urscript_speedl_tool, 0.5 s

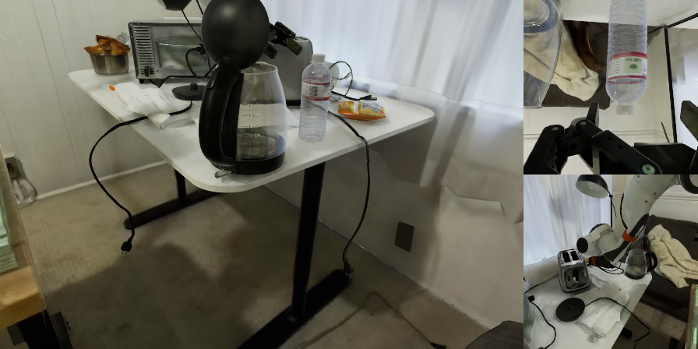R 60 94 735, 66 44 -61, 68 0 74, 84. Camera 273, 1 47 88, 100 -3 0

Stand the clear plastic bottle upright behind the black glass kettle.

halt
